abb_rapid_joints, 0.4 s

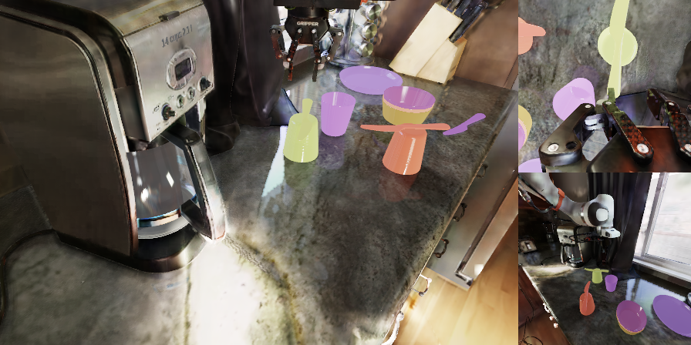R joints -11 18 9 -100 -3 118 54, 642 -30 156, -1 0 -100, 81 58 -1, 45. Camera 256 542 424, 52 -60 -60, -75 -67 1
MoveAbsJ [-10.8,17.7,9.2,-99.8,-3.5,118.1,53.6], vmax, fine, tool0;
g_MoveTo 44.9;

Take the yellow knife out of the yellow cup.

MoveAbsJ [-11.2,15.8,8.4,-104.0,-2.7,120.8,55.0], vmax, fine, tool0;
g_MoveTo 44.7;
